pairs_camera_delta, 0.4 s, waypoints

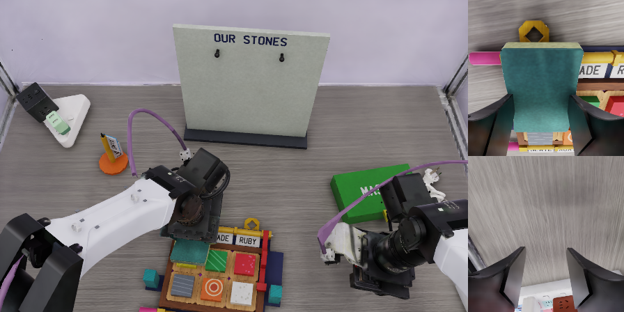R 255 215 761, -27 49 83, 12 -84 54, 47. L -83 161 868, 4 28 96, 99 11 -7, 55. Camera 861, 1 -54 -84

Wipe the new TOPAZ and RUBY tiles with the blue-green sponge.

R: position x=+0 y=+0 z=+0 rotation rx=+0.0 ry=+0.0 rz=-0.1 grip=+1 | L: position x=-2 y=-12 z=-24 rotation rx=-0.5 ry=-0.2 rz=+0.0 grip=-41
